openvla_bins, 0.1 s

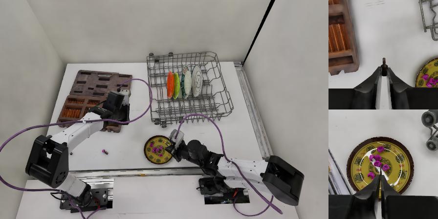R 15 184 950, -80 -23 55, 52 -72 46, 2. L -182 52 992, 22 -3 97, 97 8 -22, 10. Camera 984, 2 -53 -85

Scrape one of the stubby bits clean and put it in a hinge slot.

128 127 128 128 127 128 0 117 112 138 131 120 125 0
